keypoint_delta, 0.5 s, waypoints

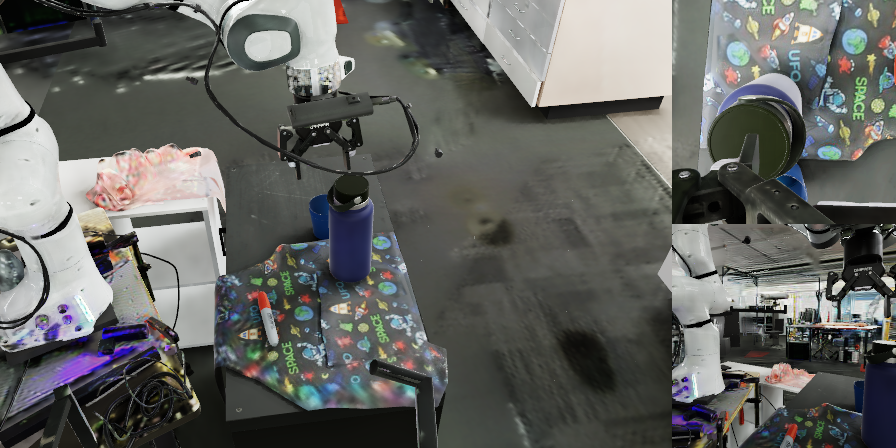R -27 667 902, 7 99 -11, -97 4 -25, 87. Camera 952, 0 66 75, 100 1 0

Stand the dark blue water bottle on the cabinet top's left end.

R562503519487505530480497522
